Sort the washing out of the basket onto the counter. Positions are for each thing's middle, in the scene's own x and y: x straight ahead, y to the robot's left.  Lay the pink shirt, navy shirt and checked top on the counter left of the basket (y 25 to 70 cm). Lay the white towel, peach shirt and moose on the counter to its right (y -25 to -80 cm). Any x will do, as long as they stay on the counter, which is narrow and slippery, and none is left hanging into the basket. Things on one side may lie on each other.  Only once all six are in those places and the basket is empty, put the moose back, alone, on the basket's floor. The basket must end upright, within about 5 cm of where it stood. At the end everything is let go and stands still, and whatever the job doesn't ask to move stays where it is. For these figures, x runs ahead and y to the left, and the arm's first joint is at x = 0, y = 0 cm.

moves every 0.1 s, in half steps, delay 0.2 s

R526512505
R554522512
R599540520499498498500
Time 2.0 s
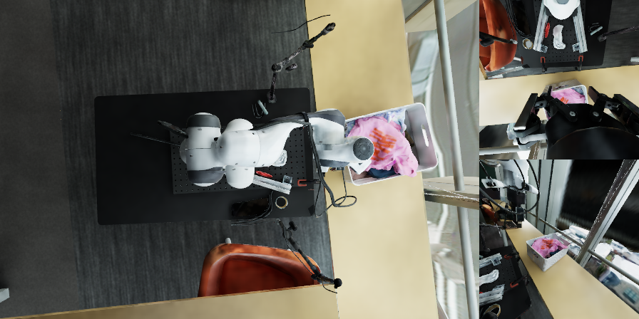C589 R594911263495600502501498600088e481823262

R633552529
R665562538499498498500
R681568543
R691572543499500498500
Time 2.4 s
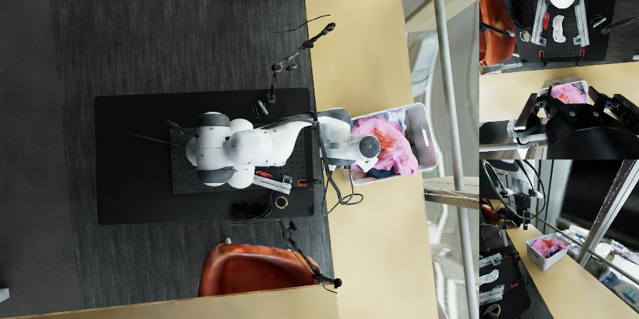C589 R607917266497600502499498600088e493821262

R694572543
R688578538
R681582533496500498500
R662592525
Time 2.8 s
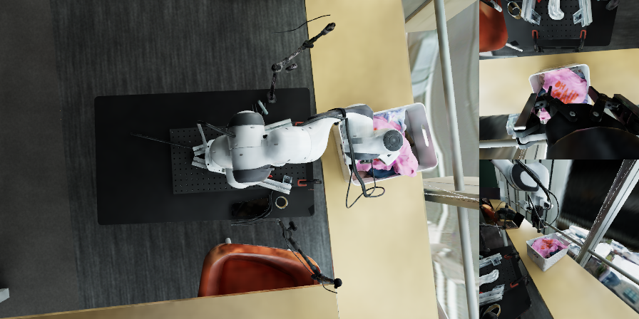C589 R630928272498600502498498600088e519820263

R646600519
R617596511496500498500
R595586506
R567554502
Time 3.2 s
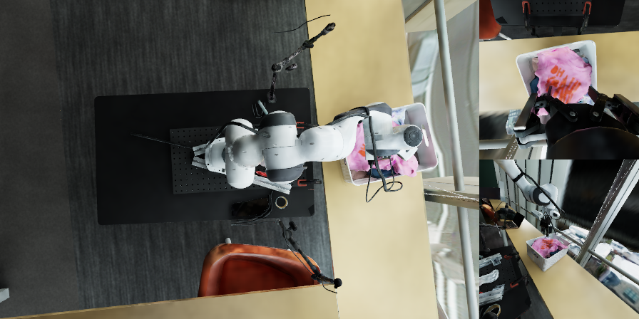C589 R649942274498600501497498600088e540826263

R547524502496500495500
R531500501496502495500
R523488500495502494500
R518486501496502495500
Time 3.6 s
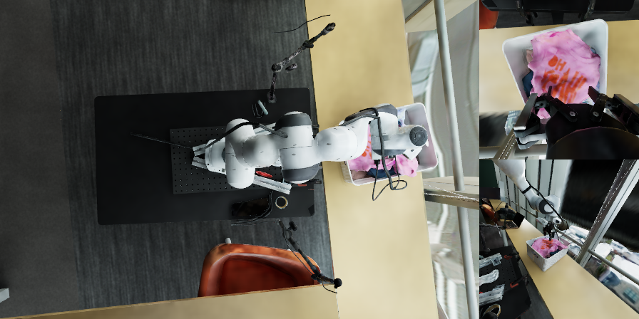C589 R655951275498600501497499600088e550831263

R516488501496502495500
R513492500
R509496498
R503500498
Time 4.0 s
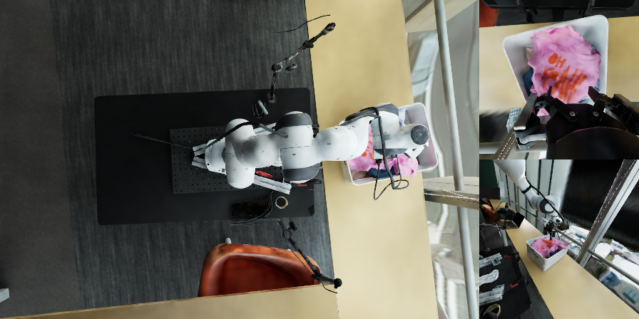C589 R657949275499600500497500600088e550831264

hold
hold
hold
hold
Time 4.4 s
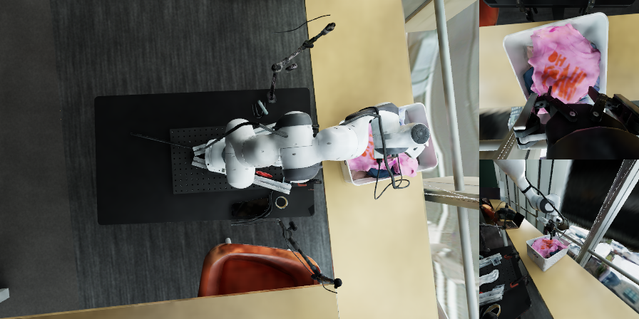C589 R657949275500600500498500600088e551832264

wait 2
R498522497
R496542495500496500500
R494560492
R491570492
R492568493
R494562495
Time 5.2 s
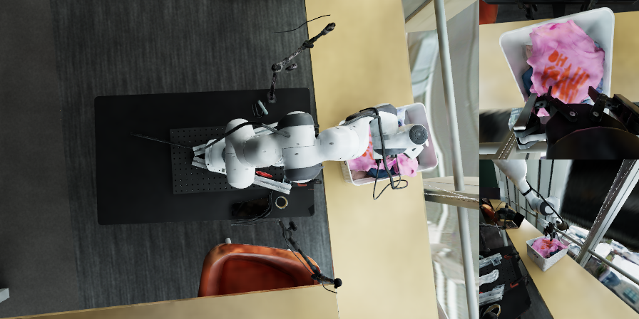C589 R657955274500600499498501600088e553833264

R495556496
R493552498
R493552498
R493552498
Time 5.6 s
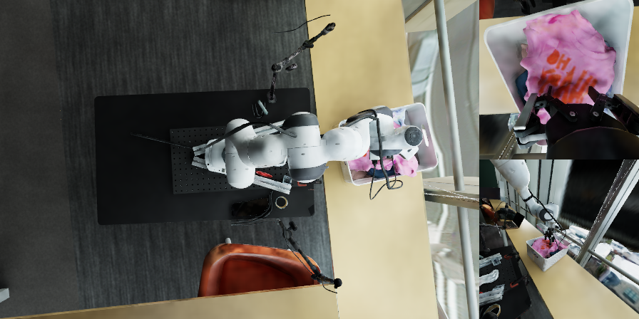C589 R657964274500600499497501600088e557836264

R493542498
R492534499
R489528499501496502460
R489524499501496502460
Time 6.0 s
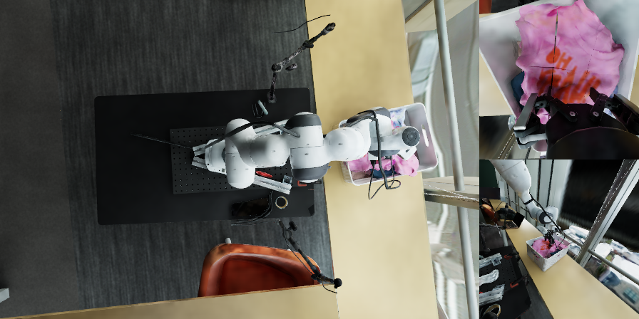C589 R658968274501600499497501600088e558837264

R489524499501498502460
R487524500501498504460
R487520500501498504460
R489518499501498504460
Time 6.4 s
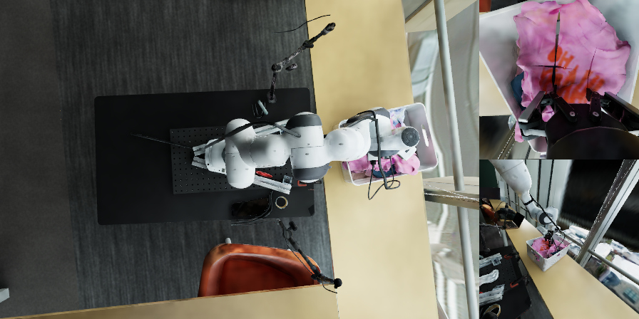C589 R658969274501600499497501600057e559838264

R489518499501498504460
R489518499501498504460
R489516499501498504460
R489516499
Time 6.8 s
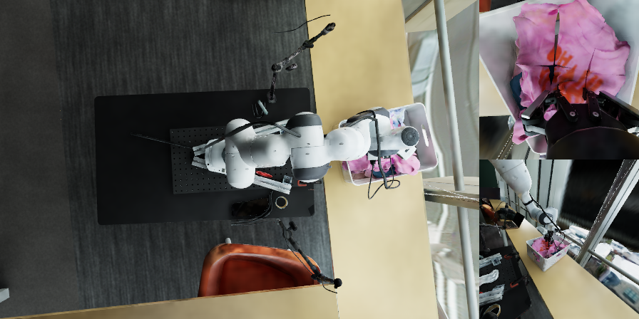C589 R658969274501600499497501600052e559838264

R489516499
R489516499
R489516499
R489494499
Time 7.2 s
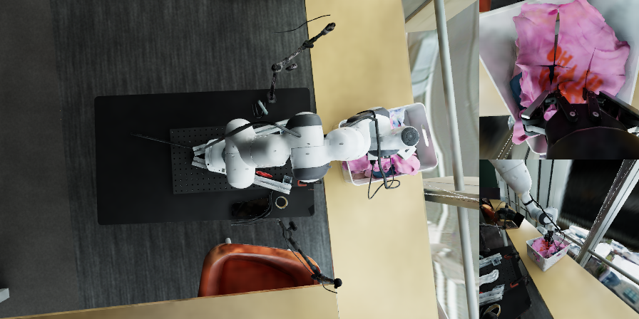C589 R658969274501600499497501600052e559838264

R490470497
R490446497
R489424496
R490406497
R489394499
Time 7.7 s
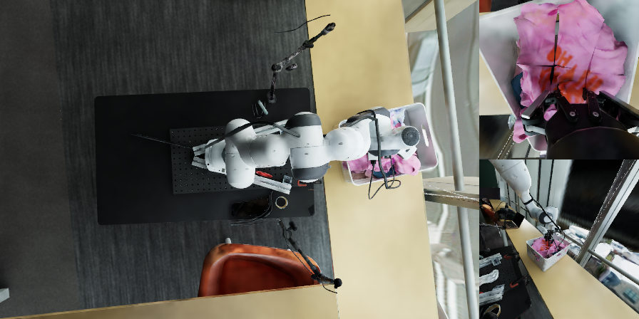C589 R658966274501600499497501600052e557836264

R492370499
R494352499
R494334499
R496324501
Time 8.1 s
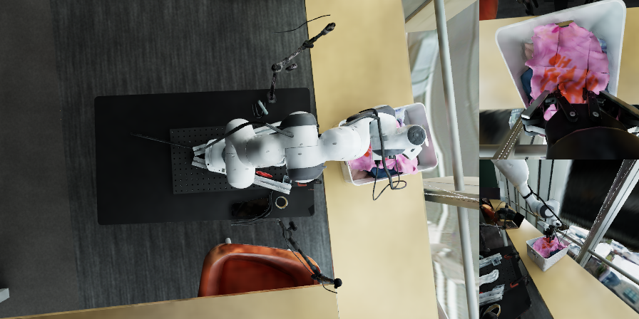C589 R659952273501600498497502600052e552833264

R494326502505496504490
R492332503505496504490
R492356506507496502490
R490378507508498504490
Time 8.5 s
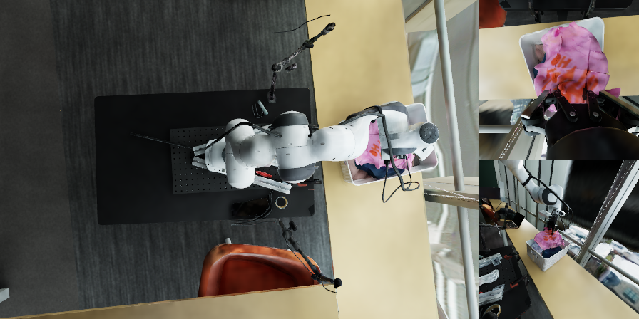C589 R661930272502600497497503600052e546829264

R489418509508498504490
R488448507506496505490
R486470508506496505490
R486478508508496507490
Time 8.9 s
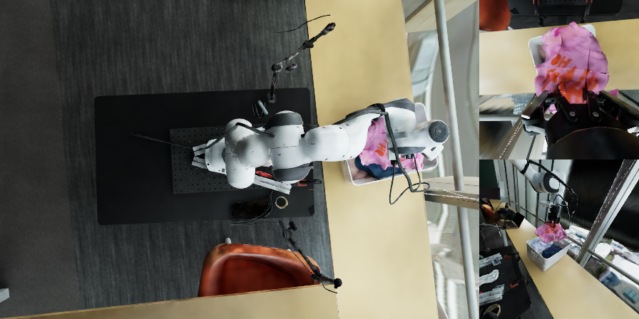C589 R661917272502600497497503600052e542827263

R486478508506496505490
R486478508506496505490
R490478507505498504490
R492482503
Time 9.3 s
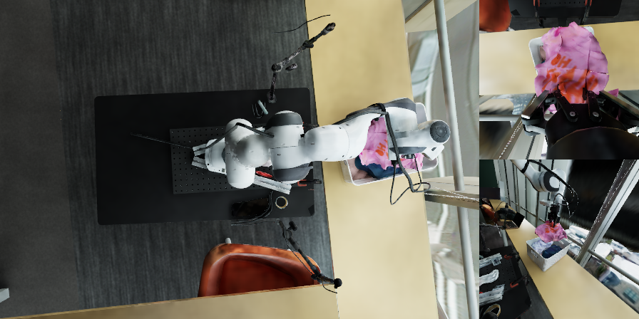C589 R660917272501600498496502600052e542827263

R496488501
R496494501
hold
hold
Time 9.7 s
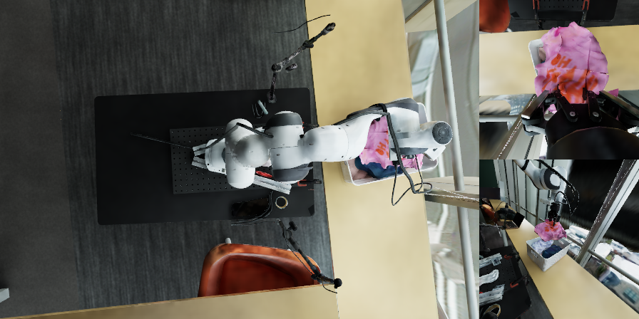C589 R660914273500600499496501600052e542827263

hold
hold
hold
hold
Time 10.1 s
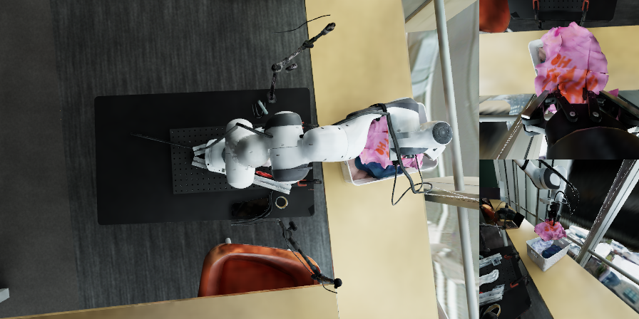C589 R659914273500600500496500600052e542827263

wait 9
R497500530502490499490
R492500559504482499490
R486500604506466501490
R482498637507456500490
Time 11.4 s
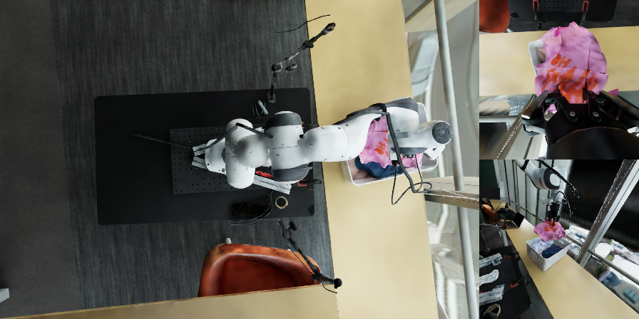C589 R659915275499600500493500600052e542827264

R479498657507448500490
R478498665508446501490
R479500664510444500490
R483500662510444500490
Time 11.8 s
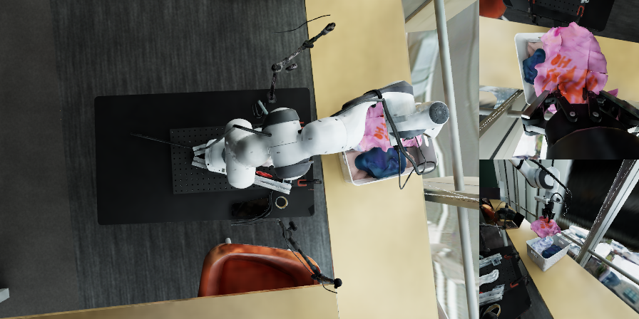C589 R654914300498600503468496595052e541827268

R490502661511444501490
R497502664511444501490
R502504667511444501490
R503506669510444503490
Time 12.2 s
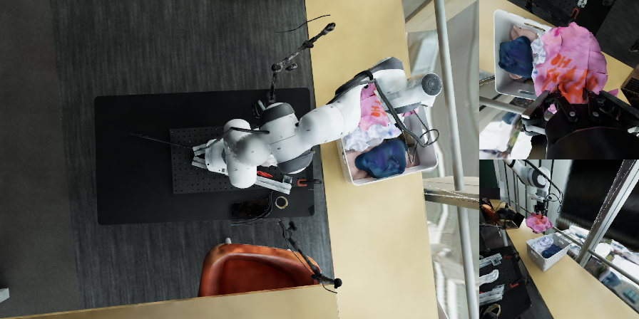C589 R649914321498600506447493584052e542828271

R502516667511444504490
R502526664509444506490
R507556638506456505490
R512580611504470505490
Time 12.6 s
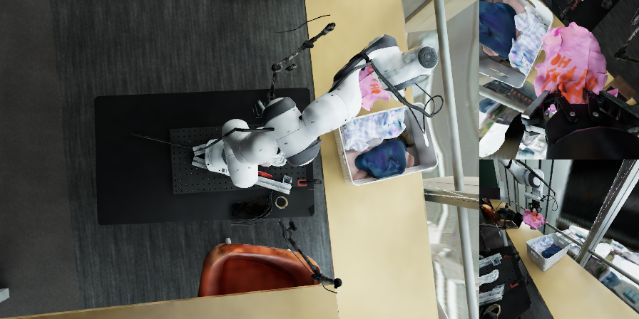C589 R646915345495599510426489567052e547831277

R522608571501482502490
R528624544499488498490
R534632524499492496490
R528636514499494496490
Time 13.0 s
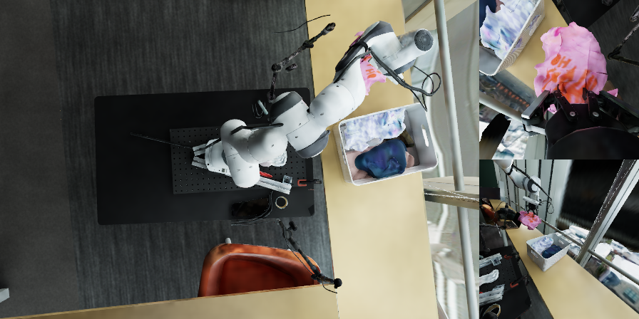C589 R643927359490599512420485558052e554837282

R523638507499496496490
R518638504498496494490
R518638501498494494490
R517638502498494494490
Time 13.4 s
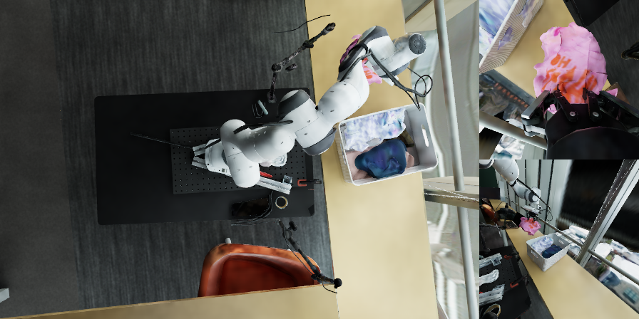C589 R645946360490599512420484558052e560843284

R517638502498494494490
R516638505498494494490
R516630505498494494490
R516620505498494494490
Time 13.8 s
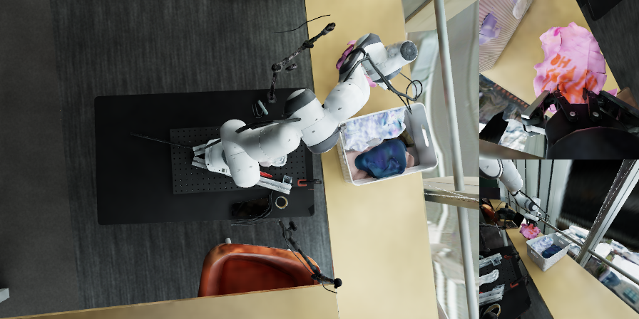C589 R645965360489599513420484558052e565849286

R518604504497494492490
R518590504497494492490
R518580504497494492490
R518578504497494492490
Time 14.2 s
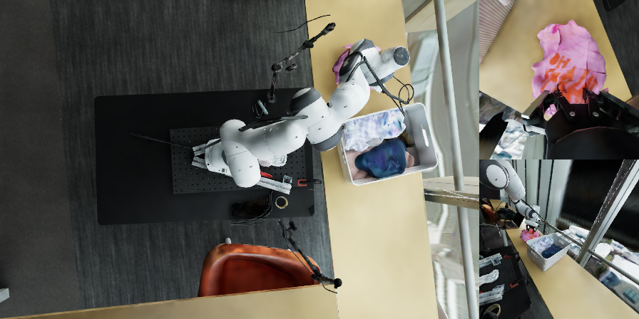C589 R645980360489599513420484558052e570856288

R521560504497494492490
R521544504498494494490
R522528506498496494536
R524518505498496494536
